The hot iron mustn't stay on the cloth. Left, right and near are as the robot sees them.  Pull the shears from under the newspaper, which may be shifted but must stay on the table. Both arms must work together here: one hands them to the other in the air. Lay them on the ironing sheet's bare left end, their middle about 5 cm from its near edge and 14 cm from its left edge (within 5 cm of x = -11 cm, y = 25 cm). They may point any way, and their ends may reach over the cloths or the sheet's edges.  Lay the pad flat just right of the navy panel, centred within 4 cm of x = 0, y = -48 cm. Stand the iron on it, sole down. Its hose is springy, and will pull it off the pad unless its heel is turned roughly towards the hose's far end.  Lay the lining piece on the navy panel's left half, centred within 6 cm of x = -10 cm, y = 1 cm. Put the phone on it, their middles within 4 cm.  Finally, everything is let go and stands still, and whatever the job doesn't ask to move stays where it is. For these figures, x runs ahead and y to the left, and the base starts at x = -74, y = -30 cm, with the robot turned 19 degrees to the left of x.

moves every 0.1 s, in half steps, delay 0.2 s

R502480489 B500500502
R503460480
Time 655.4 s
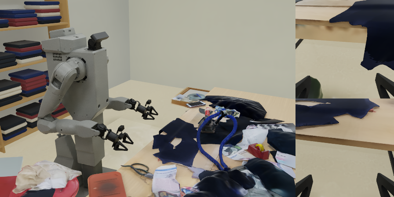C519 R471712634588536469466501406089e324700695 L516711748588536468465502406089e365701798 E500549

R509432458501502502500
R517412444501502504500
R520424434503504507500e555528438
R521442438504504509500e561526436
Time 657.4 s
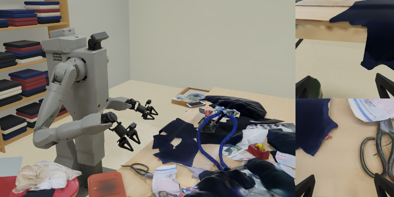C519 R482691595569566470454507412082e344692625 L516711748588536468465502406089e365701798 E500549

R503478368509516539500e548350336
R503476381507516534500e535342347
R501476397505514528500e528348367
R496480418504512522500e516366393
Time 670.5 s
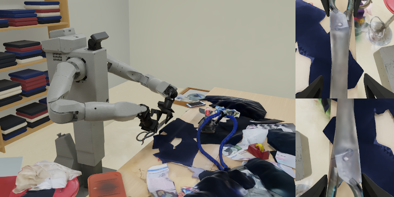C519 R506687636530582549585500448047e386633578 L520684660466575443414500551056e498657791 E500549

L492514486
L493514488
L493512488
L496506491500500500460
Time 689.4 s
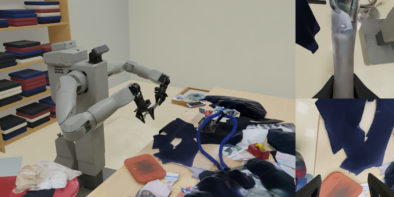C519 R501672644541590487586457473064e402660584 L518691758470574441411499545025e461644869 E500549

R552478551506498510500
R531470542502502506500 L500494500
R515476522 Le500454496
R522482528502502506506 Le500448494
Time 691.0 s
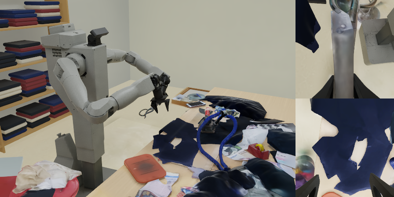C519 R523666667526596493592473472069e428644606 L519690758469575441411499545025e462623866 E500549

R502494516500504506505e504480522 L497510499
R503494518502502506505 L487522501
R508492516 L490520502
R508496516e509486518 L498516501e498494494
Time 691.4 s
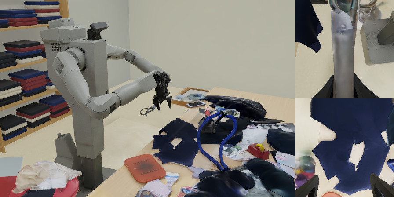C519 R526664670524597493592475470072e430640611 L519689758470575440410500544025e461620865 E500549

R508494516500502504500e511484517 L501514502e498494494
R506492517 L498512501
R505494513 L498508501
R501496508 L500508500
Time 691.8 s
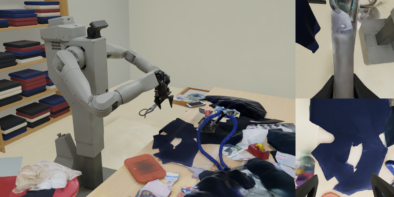C519 R528663672523597493592476470073e432638613 L519690758470575441411499545025e461620864 E500549

R498498505e497492510 L502504499e499490496
R497500503e497492510 Le499488496
R497500503e497492510 L504494500
R497500503e497492510 L503492501
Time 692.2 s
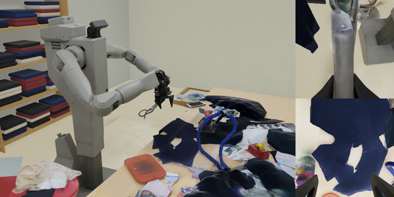C519 R529662673522597493592476470073e433637614 L518692758469575441411499545025e461620864 E500549

R497500503e497492508 L498498501
R497500503e497492510
Re497492508
Re497492508
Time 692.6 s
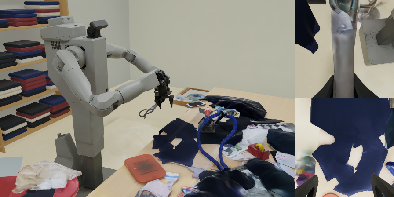C519 R529663673522597493592477470073e433637614 L518691758469574441411499545025e461619864 E500549

Re497492508 L501496502
Re497492508
Re497492508
Re497492508
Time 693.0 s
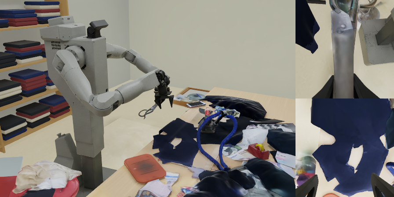C519 R529663673522597493593477470073e434637614 L518692758469574441411499545025e462619864 E500549

Re497492508
Re497492508
B505502501
B509503502
B514505503
B518506503
B519507504
B520508504
B519508504
B519508504
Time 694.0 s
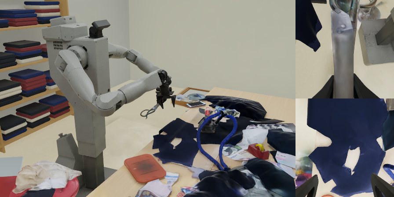C519 R533663674522597493593477470073e438637614 L522692758470574441410499545025e465619864 E500549

B519508504
B519508504
B520508504
B520508504
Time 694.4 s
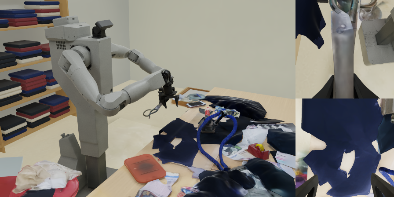C519 R539663675522597493593477471073e444637615 L527692760470574440410499544025e468619865 E500549

B520507504
B519507504
B519507503
B519508503
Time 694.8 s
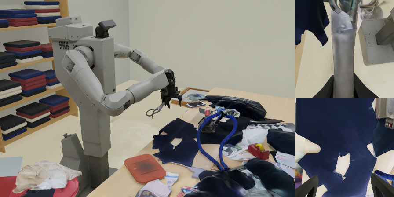C519 R544663676522597494593477472073e450637615 L531692761471574440410499543025e472619865 E500549

B519508504
B519508504
B519508504
B519508504
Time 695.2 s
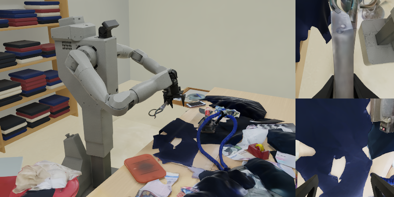C519 R549663677522597494593477473073e456637615 L536692761471574440409499542025e476619866 E500549

B520508504
B520508504
B520507504
B519507504
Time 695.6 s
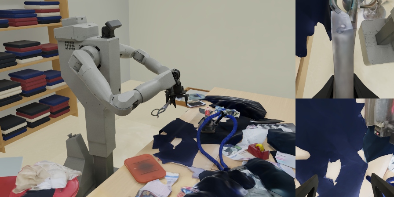C519 R555663678522597494594477473073e461637616 L541692763472574440409499542025e480619867 E500549

B519507504
B519508504
B519508504
B519508503
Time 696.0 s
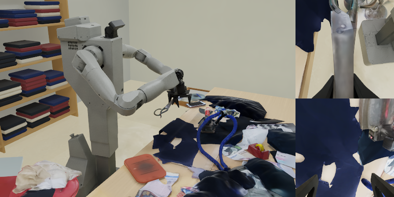C519 R560663680522597494594477474073e467637616 L545692764472574439409499541025e484619867 E500549

B520508504
B519507504
B520507504
B519507504
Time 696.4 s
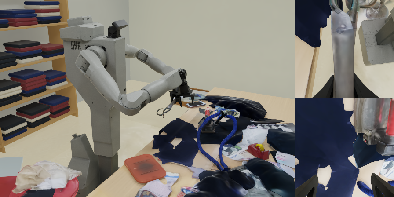C519 R565663681522597494594477475073e473637617 L550692765472574439408499540025e488619868 E500549

B519508504
B519508504
B520508504
B520508504
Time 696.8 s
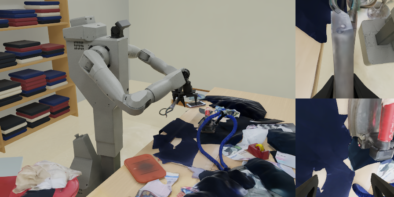C519 R571663682522597494594477476073e479637617 L555692766473574439408499539025e492619868 E500549

B520508504
B520508504
B519508504
B519507503
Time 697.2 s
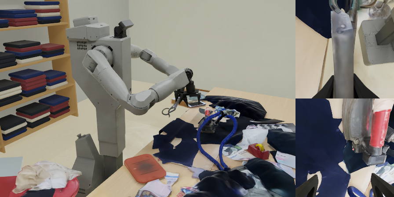C519 R576663684522597495594477476073e485637618 L559692767473574439408499539025e496619869 E500549

B519507503
B519507504
B519508504
B519508504
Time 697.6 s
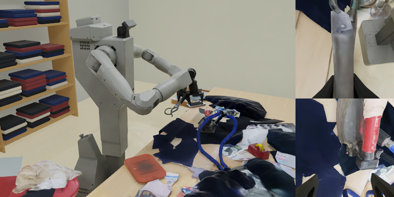C519 R581663685522597495595477477073e491637619 L564692769474574439408499538025e499619870 E500549

B519508504
B520507504
B520507504
B520507504
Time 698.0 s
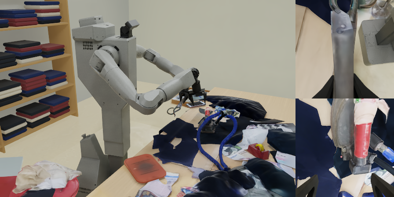C519 R587663687522597495595477478073e497637620 L569692770474574438407499537025e503619871 E500549

B520508504
B519508504
B514506502
B510504501
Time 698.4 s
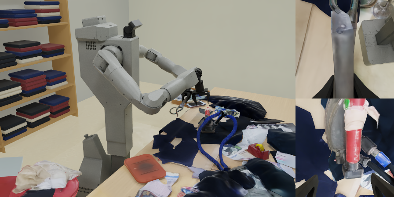C519 R592663688522597495595477479073e502637620 L573692771475574438407499537025e507619872 E500549

B505503501
hold
hold
hold
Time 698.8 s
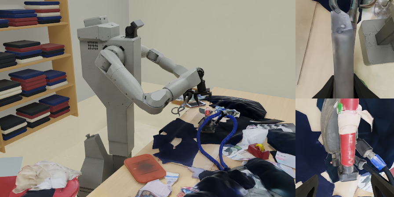C519 R595663689522597495595477479073e505637621 L576692772475574438407499536025e509619872 E500549

hold
R507516502
R515536502
R521556507501504502500
R519572509502504506500
R512550507e502508514
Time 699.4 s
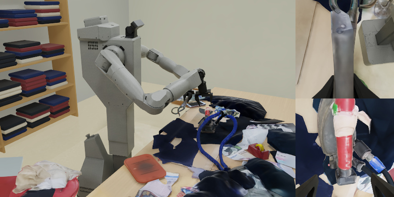C519 R597666689523597495595477477073e506639623 L576692772475574438407499536025e509619872 E500549

R508538506501500502493e502502508
R509530504500500500493
R517528495499502498491
R512538497500500500495
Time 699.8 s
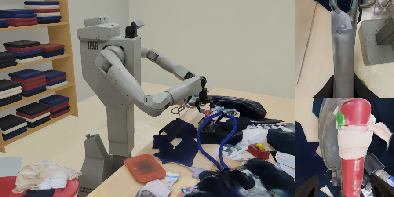C519 R599678691519598495595480477069e505643627 L576692772475574438407499536025e509619872 E500549

R503544503501498502493
R501544504
R501524502501500502460
R501506502500500500460
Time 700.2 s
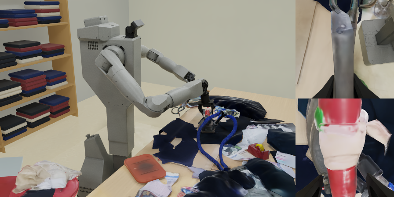C519 R602684689521598495595479476059e505646629 L576692772475574438407499536025e509619872 E500549

R501498502500500500460
R497498503501500502469
R497496503501500502469
R497496503502500501469
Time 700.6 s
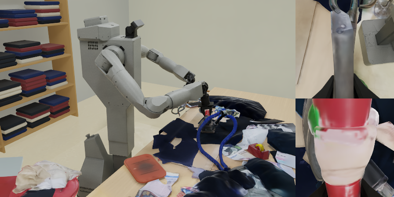C519 R603687689521598494595478476032e504647630 L576692772475574438407499536025e509619872 E500549

R497472503
R497450503
R498436501
R505418505
R520424499500500492490
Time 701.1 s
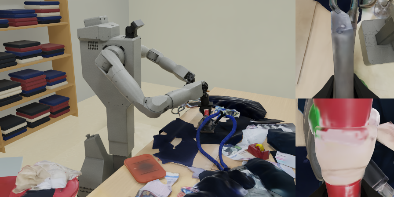C519 R600687689517598494595482476032e505646629 L576692772475574438407499536025e509619872 E500549

R532432495498500486490
R538438494499500482490
R534442495500500484490
R532444495500500485490
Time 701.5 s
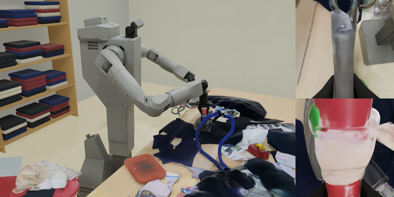C519 R597685690512599495596487476032e505644628 L576692772475574438407499536025e509619872 E500549

R532444495500500485490
R528450496499500488490
R522462496497500490490
R512478499498500494490
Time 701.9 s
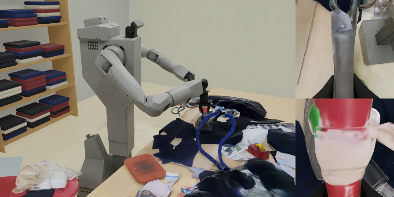C519 R599682690514599495596485475032e506643627 L576692772475574438407499536025e509619872 E500549

R505490503
hold
hold
hold
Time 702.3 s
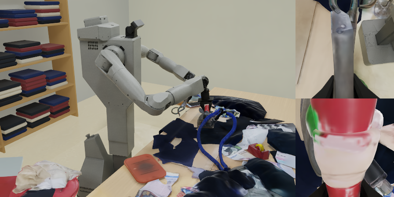C519 R601678689518598495595481475032e506642627 L576692772475574438407499536025e509619872 E500549

hold
R484498481500490500490
R471496462500482500490
R455496444501478502490
R452498430501478502490
R453502422500478500490
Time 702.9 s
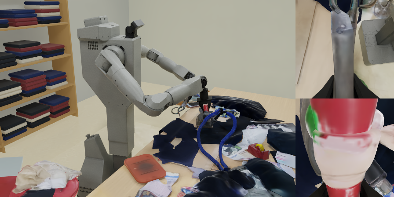C519 R598677688519598497597481484032e504642623 L576692772475574438407499536025e509619872 E500549

R471506440498490501490e462478444
R469508440496490501490e461470442
R464500429496484501490
R455492421501480502490
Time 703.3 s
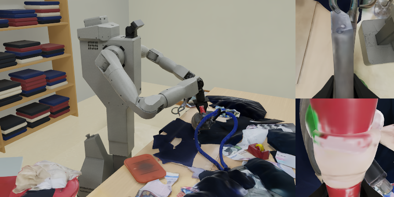C519 R590677678519598501598481500032e495641613 L576692772475574438407499536025e509619872 E500549

R468500428499490502490
R467508426496492501490e450468445 L506500490500494500490
R459510424496486501490e442462439 L511502480500488500490
R445502413497480505490 L514504475498486501490
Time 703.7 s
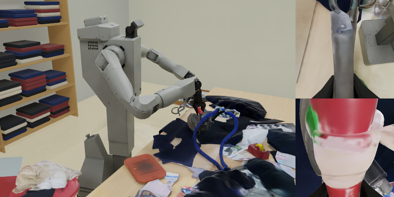C519 R584674671520598504597479514032e488637604 L576692773476575438406499535025e509619873 E500549

R463498419495492505490 L505502480498494501490
R471502417497494503490 L509508473498488501490
R463506419498488501490 L519512464498480501490
R444510409497484505490 L521512455496478501490
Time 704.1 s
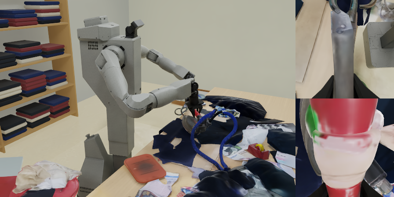C519 R577673662520598507593479529032e479632595 L579692770481575436404500527025e509621872 E500549

R455514419494494508490e444468461 L510506466497488503490
R459512418496494507490 L512508468496486501490
R458506414497488505490 L521510461498480501490
R448502400495486505490 L525514456498476501490
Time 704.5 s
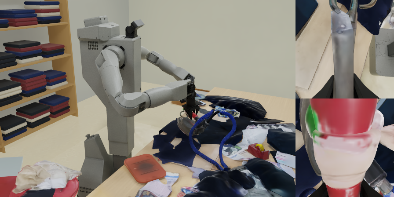C519 R570673654519598511588478543032e469628588 L583695763489573433401500515025e510625869 E500549

R458508412493496506490 L511508464496486501490
R456516413494496508490 L506510469496488501490
R451516412495490505490 L511514472498486501490
R438514401494486508490 L518516468498484501490
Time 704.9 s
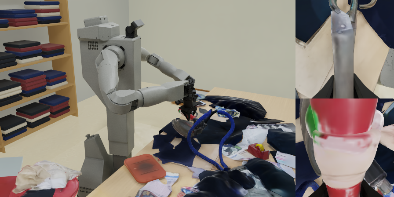C519 R564671645519597514580476555032e460622583 L587697756499572431400500502025e511630866 E500549

R451514410492496510490 L510508475498490501490
R453514409492498508490 L501510481
R448514408495492505490 L501516489498498501490
R434516396494486508490 L504522491498496501490e494522487
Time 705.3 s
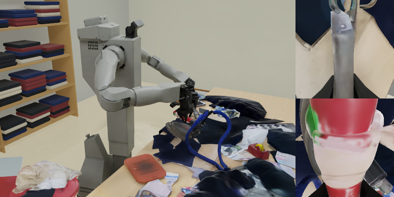C519 R557671637517597517571476566032e450617579 L590700752505572431400500493025e512634864 E500549

R445518405491496511490 L502516493e494518491
R450518406490498509490 L498520494
R446516407491492506490 L492522494
R432518394492488508490 L499524496
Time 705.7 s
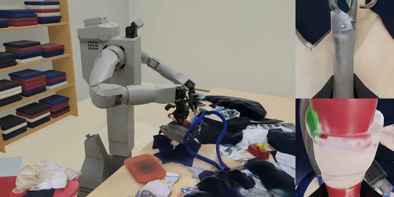C519 R550671629515597520560474576032e441611576 L591703751507571430401500490025e511636862 E500549

R444518401488496509490 L497518497
R445520403488498508490 L495518497
R441520404491492506490 L497518497
R427520393492488508490 L497522497
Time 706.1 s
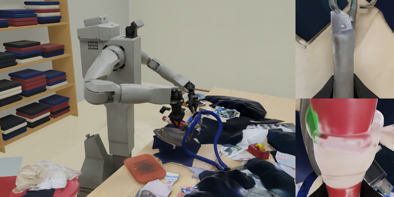C519 R542670621513597523549474583032e432606575 L591706751506572430400499490025e511638861 E500549

R442520400488498509490 L495518497
R444520399486498508490 L495510497502500499526
R440520402486496504490 L496508499502500499526
R450518414490498509490 L496506501502500499523
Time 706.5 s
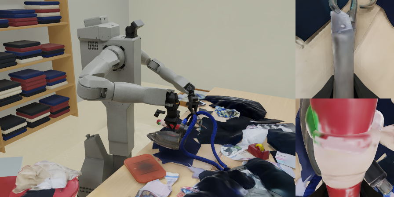C519 R534671612510596524536474589032e424600574 L591709751506571430400500491026e511639860 E500549

R441520406483502505490e461414502 L495508504502500501505e492470479
R463506419486500504490e484414502 L494504502e491460475
R478496425490502503490e498414501 L495504504e491458474
R484500426494500508490e510416499 Le490458472
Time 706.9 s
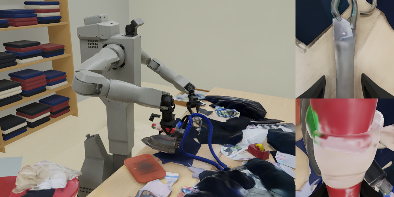C519 R527674608509597524531475592032e419593574 L591708750507570429400500491049e511638859 E500549

R484512428494498508490e518418497 Le492458469
R464528412492492502490e502414499 L497490505e491452475
R467538416493488506490e514418498 L497492505e491452474
R449548398492482500490e498418501 L498484509e490448478
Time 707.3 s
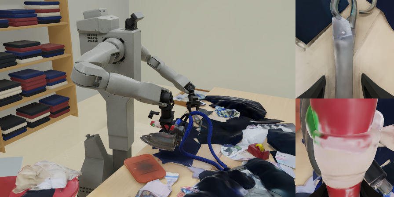C519 R525668605508597523530475592032e419583574 L591707750507571430400500490049e511632856 E500549

R452550401493482506490e510422499 L500492506e491452474
R436550387492476508490e502424499 L496486507e490448478
R441540396491482511490e512428499 L495490505e491452474
R433526392489482511490e506428500 L500474515504504499500e497440480
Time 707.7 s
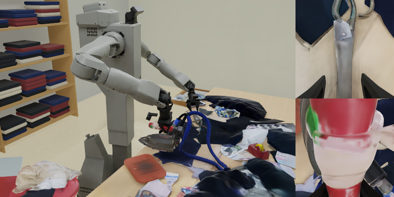C519 R522670601509596525521473594032e419573574 L591704751507571430400500490049e510624855 E500549

R430514395489484511490e492442502 L506460523506508498500e502442493
R427506398490484509490e476456504 L511444526506510498500e505448505
R441508419489494507490 L514458515503506497500
R437514420489494505490 L526484520509510495500
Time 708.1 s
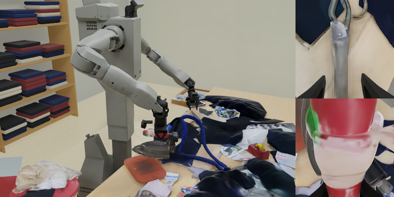C519 R514673589503597525504474597032e419565574 L590698753504572431400499494049e510616853 E500549

R429516416493486504490 L528500517514518496500
R421518408493484504490 L535500513514520496500
R426542412489492505490 L549494514516524491494
R439562429491498505490 L556494516518528491494
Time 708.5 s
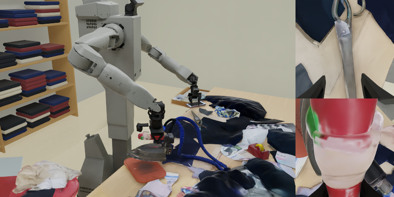C519 R507673581500597525490475596032e416562575 L594692757499577436400502503049e514611853 E500549

R455566456493502506490 L561494517521530492494
R463562471494504508490 L562492514521530492500
R472554474495506504490 L559494513520530490500
R473550468493506504490 L559494513519532493500
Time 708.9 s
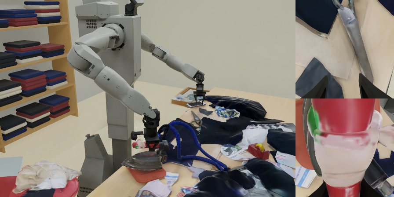C519 R501680573498597524486476596032e416563575 L603691762491585449403504523042e523609848 E500549

R470536465491506505534e493516504 L556496516519532495495
R466524459491506505534e485512504 L560494515521530492495
R461502455489506505530e471500506 L557492511521530492495
R441488458492506510510e460488505 L553494510519530493500
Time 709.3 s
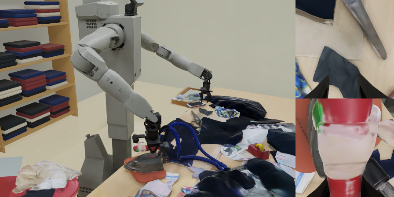C519 R504683574499597525485475596045e419564575 L613689766486592464410504544038e532607840 E500549

R432472456493506512500e454476504 L537498506514520496500
R424476457495508512500 L522502504508512498500
R432488471497506511500 L512506505506508498500
R447492479499506511500 L506512509506506500500
